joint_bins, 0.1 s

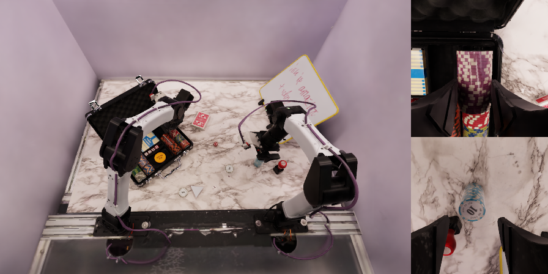R joints 7 88 68 -72 -19 -95, 255 -250 102, -7 33 -94, 98 20 0, 63. L joints -30 120 94 -49 -35 -66, 423 152 57, 46 41 -79, 65 -76 -1, 40. Camera -135 12 889, 51 -3 -86, -2 -100 2

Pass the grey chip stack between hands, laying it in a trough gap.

128 128 128 128 128 128 197 128 127 129 126 129 127 96
